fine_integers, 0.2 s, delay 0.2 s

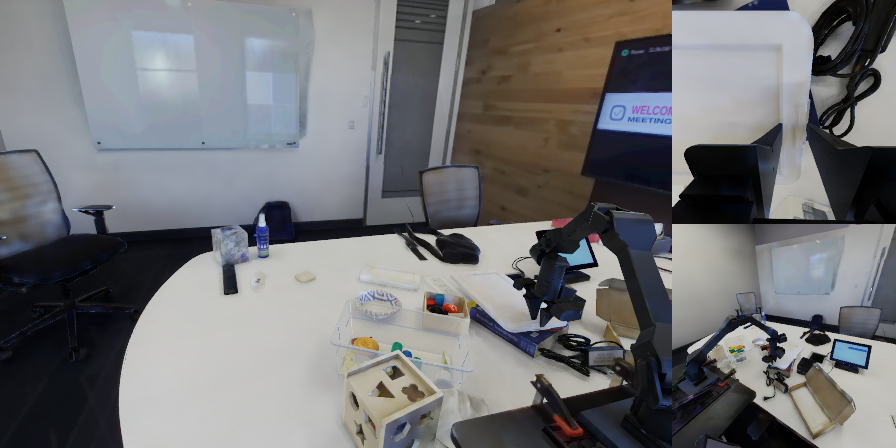R 399 -202 88, -2 2 -100, -100 7 2, 23. Camera -228 616 671, 89 -28 -35, -28 -96 4
39908,-20192,8840,21411,-22940,-396,2310

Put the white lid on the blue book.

39862,-20192,7100,21343,-22942,-393,0
